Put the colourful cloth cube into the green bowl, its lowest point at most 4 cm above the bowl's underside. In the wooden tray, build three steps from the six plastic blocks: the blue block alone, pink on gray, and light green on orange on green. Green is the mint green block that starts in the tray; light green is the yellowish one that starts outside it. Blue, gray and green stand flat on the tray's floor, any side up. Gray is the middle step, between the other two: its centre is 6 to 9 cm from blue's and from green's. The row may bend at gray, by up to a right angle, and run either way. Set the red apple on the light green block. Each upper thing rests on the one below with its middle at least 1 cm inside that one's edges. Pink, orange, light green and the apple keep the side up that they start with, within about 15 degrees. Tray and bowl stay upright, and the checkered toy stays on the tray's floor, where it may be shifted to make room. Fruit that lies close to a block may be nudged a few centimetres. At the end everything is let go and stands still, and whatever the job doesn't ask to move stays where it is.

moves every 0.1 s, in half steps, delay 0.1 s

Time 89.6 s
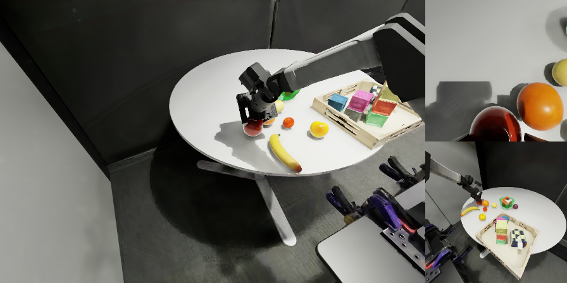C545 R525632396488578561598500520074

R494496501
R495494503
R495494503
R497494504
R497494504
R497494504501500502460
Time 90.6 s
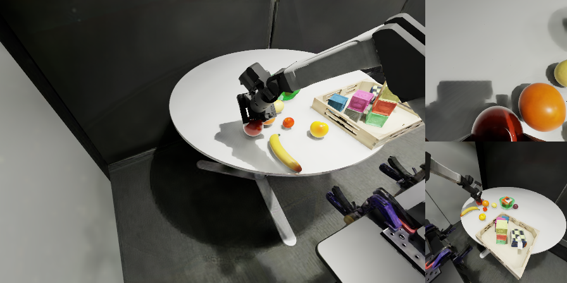C545 R524632396487578561598500521065

R470372530519500517460
R478348524518500518490
R490328516517500516490
R522318500515500513490
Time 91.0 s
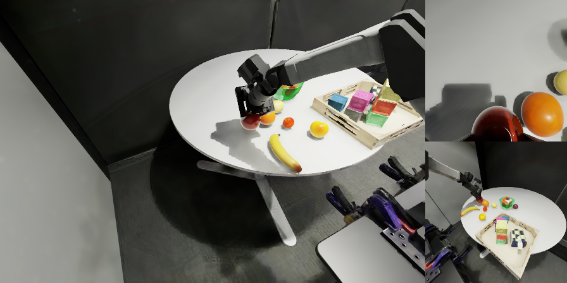C545 R522624398485576563598502521065

R549318490511498510490
R597342489510496506490
R638376492509496505490
R672424489505496497490
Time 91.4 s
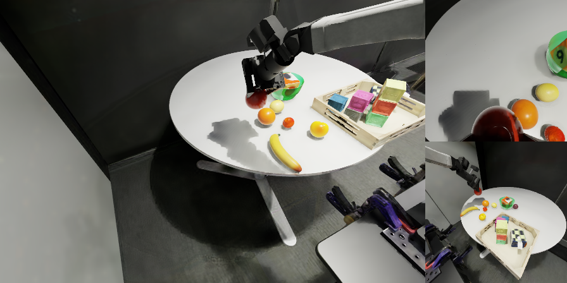C545 R529600398480572567597507523065

R681456485503494492490
R677472476499490489490
R671470472499488489490
R667462474501486493490
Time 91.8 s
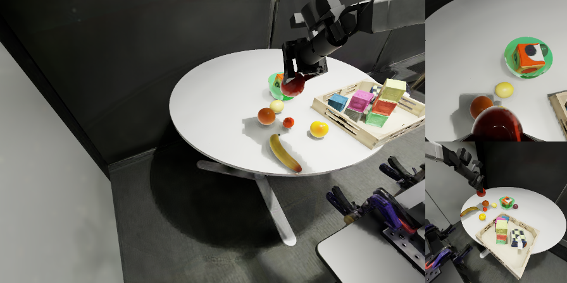C545 R558593398483572567598504521065

R664460473501486493490
R663464471499484494490
R659470467498482492490
R655454477503482492490
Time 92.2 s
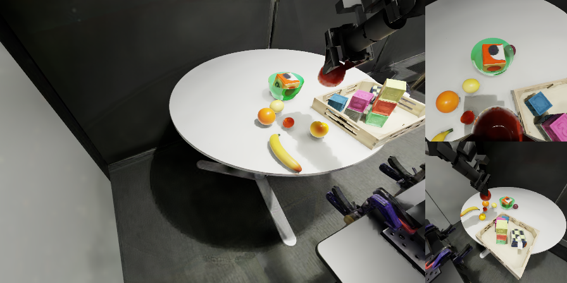C545 R587586399484572568598501521065

R651434486507482492490
R650450493503480492490
R650460504500480496490
R641464504502480495490
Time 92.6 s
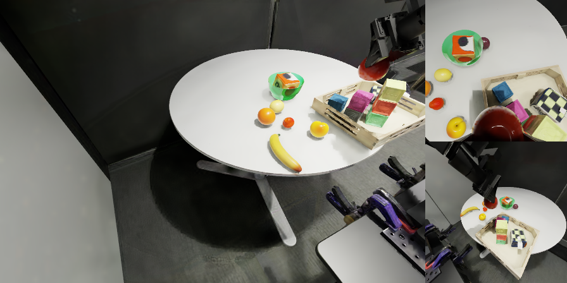C545 R616581397486575565597499523065

R633476496500480496490
R602496491498482496490
R579504494501484497490
R539528488498486501490
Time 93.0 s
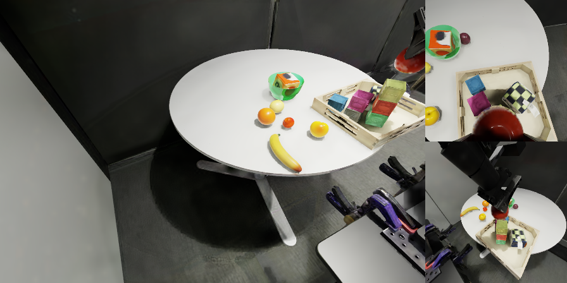C545 R640578397485576563597498526065

R508550480493488503490
R493546481493490503490
R491544480491494504490
R493534481493498503490
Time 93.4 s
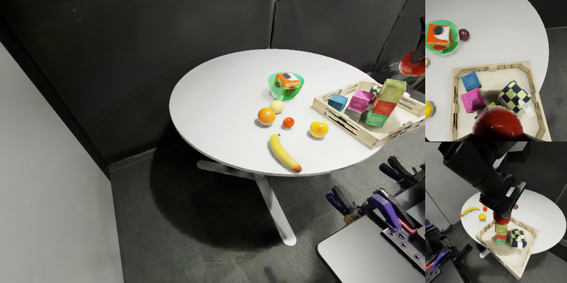C545 R643581397482577562595498531065

R496528482493498503490
R495526480493500503490
R495526480493500503490
R497526479493500503490
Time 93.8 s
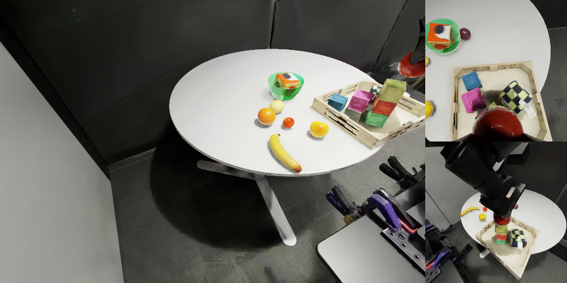C545 R643582397481577561595498532065

R497518484
R500506491
R500498496
R499496498
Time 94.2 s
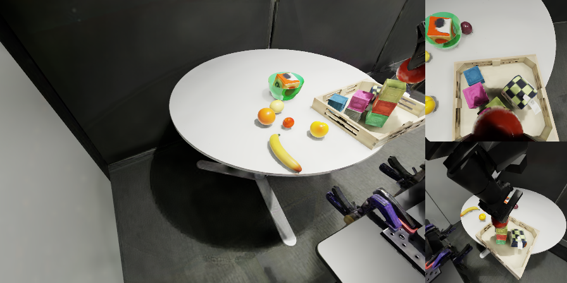C545 R642586395480578559595501532065

R499494498
R499494498
R499494498
R500494500
R500494500
R500494500
R500494500
R500494500
R490482516505498497490
R480470532509494496490
R477480544509496496490
R476490556509496496490
R490516540504502498490
R507546514494506501490
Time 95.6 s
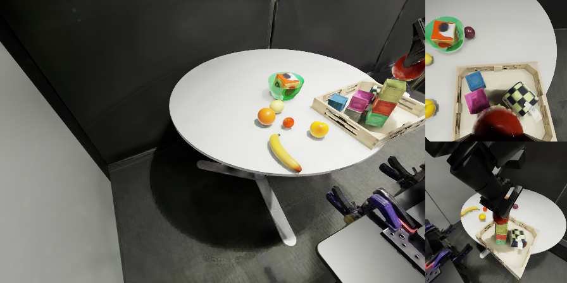C545 R640584398479576562594498535065

R511554504488508503490
R505558497486506504490
R503548501488506503490
R504540503490506502490
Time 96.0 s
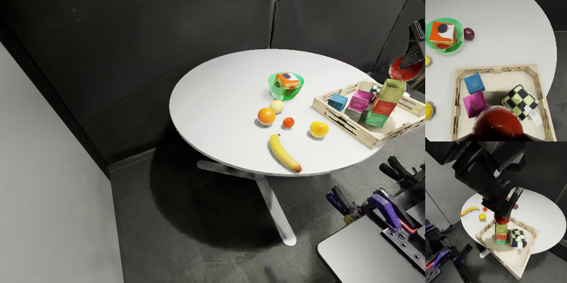C545 R640586399479576562594498535065

R504534503490506502490
R504534503490506502490
R504534503490506502490
R504534503490506502490
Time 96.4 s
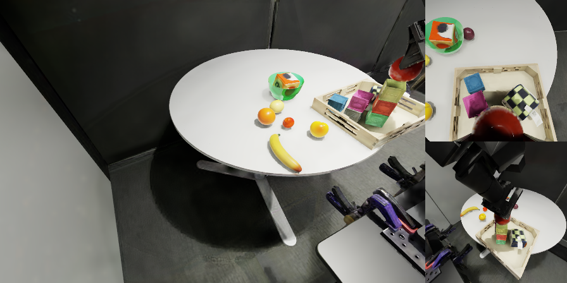C545 R640587399479576562594498534065

R504530503492504502490
R501518502
R501506502
hold
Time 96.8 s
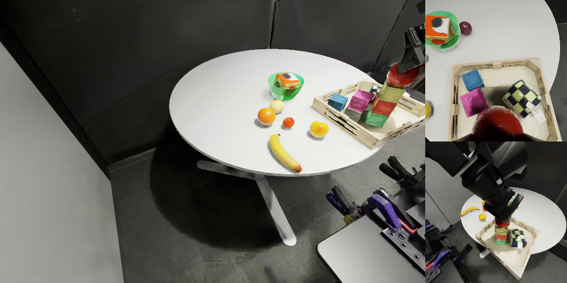C545 R640591399480578559595500532065

hold
hold
R498498501500500500514
R498498501500502500510
R500498500500500500510
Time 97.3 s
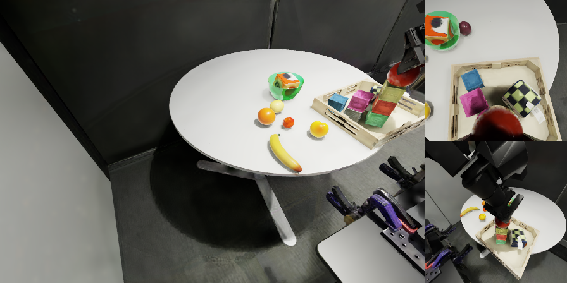C545 R640591399480578559595500532068

hold
R503472512505500497500
R506446522512500497500
R507418519512500497500
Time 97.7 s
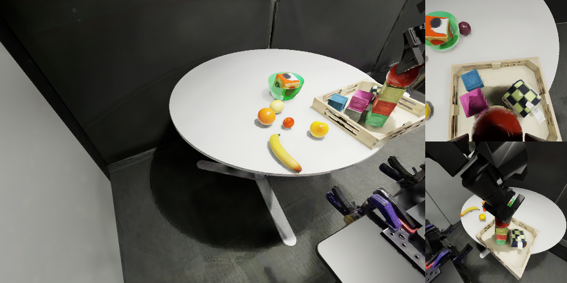C545 R640591399480578559595500532075

R508394516512500497500
R510362480519500493500
R512338446526498490500
R519382409521498492500
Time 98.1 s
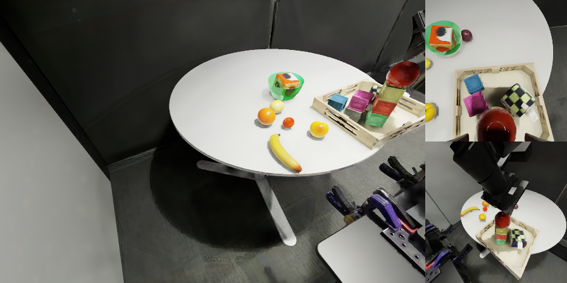C545 R641580397481578559595500531075

R525414404518496491500
R518454421513494494500
R507494439501492497500
R502528472493490503500
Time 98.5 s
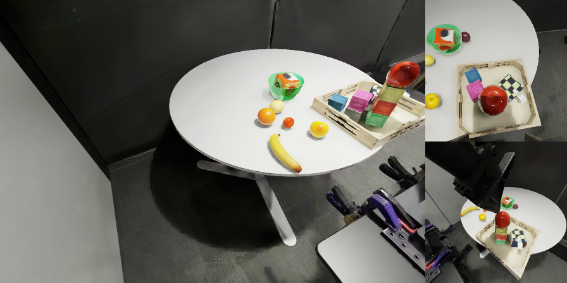C545 R646568384485575565596495528075

R503544488487492506500
R500532496492492506500
R498526496494494505500
R497510493497494504500
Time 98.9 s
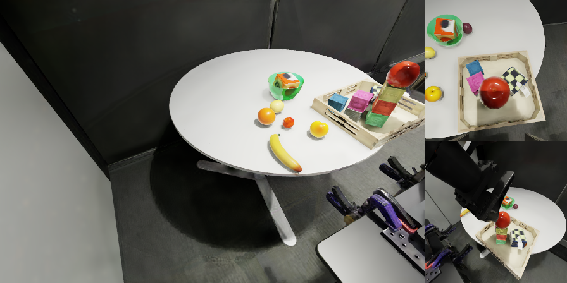C545 R647574383482578560595499530075

R495500494
R497498495
R497498495
R498498496
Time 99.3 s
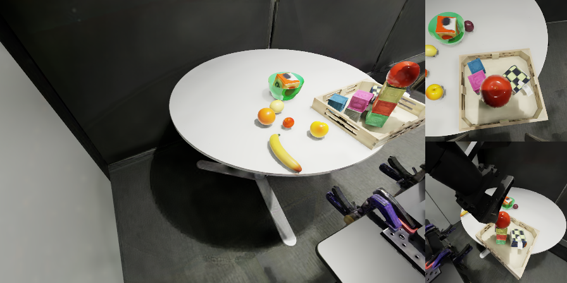C545 R646575382481578559595500531075

hold
hold
hold
hold
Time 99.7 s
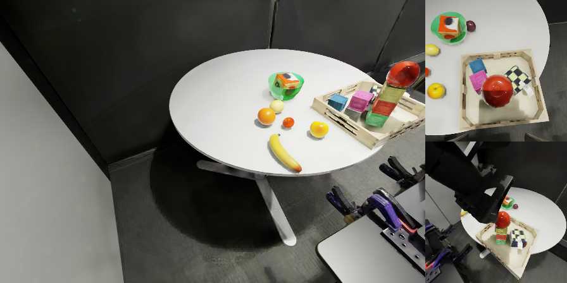C545 R646575382479578559595500532075

hold
hold
hold
hold
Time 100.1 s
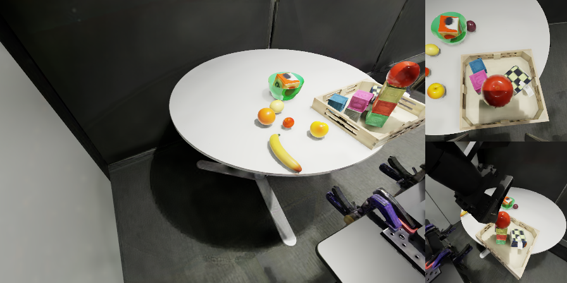C545 R646575382479578559595500532075

hold
hold
hold
hold
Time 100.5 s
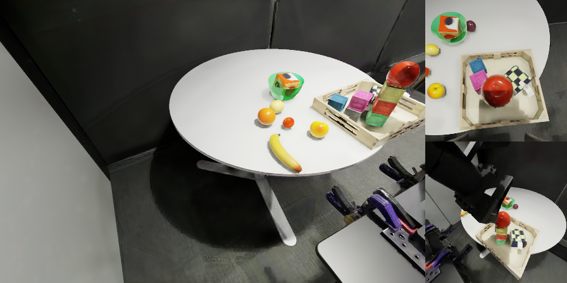C545 R646575382479578559595500532075

hold
hold
hold
hold
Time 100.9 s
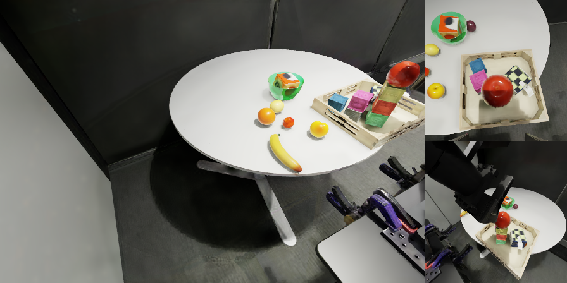C545 R646575382479578559595500532075

done
